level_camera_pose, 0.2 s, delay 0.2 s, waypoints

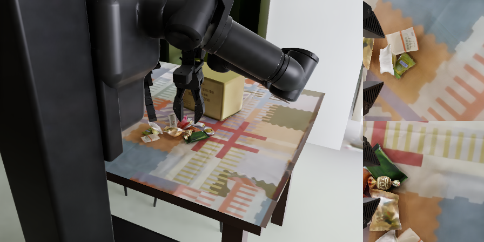R 24 579 1078, 0 100 0, -95 0 32, 46. L -101 581 1106, 17 99 3, -16 0 99, 63. Camera 656, 0 48 88, 100 0 0
R506645519500600500405500532046 L475645526517599503484500599063

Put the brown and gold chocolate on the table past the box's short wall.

R505656519500600500407500536035 L476656527517598503484500599063
